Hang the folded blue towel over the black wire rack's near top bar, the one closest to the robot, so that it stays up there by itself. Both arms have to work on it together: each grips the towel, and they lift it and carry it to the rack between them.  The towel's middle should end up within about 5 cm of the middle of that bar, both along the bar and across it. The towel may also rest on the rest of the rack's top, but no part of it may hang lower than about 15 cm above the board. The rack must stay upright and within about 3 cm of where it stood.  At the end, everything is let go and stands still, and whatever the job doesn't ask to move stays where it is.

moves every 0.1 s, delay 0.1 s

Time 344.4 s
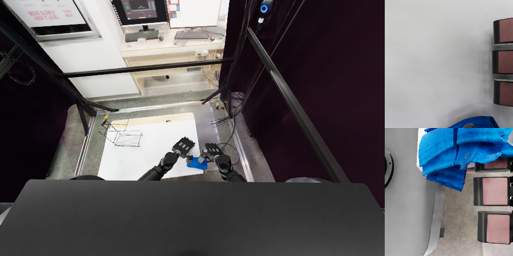C560 R516749324410540518544580540023e568642237 L487749331574564481529444423051e425644248 E500560

R499499499505498496500
R499500499503498498500
R499499499503499498505
R500499499504499497505
R499498499505498497500
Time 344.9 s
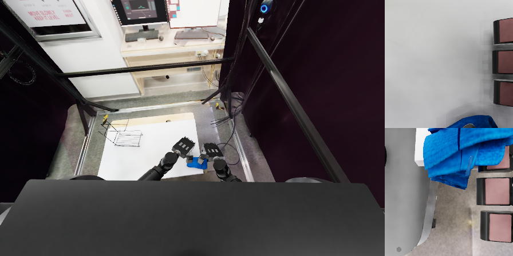C560 R516748324412544519547574547028e570643235 L487749331574564481529444423051e425644248 E500560

R500498499505498496500
R500499498505499496500
R499500499503499498500e508505498
Re507504500
hold
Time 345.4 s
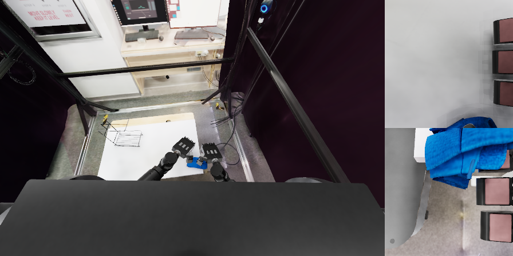C560 R516748323414548520550568554028e572645233 L487749331574564481529444423051e425644248 E500560

hold
hold
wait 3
L501501500
L502501501
L502501501
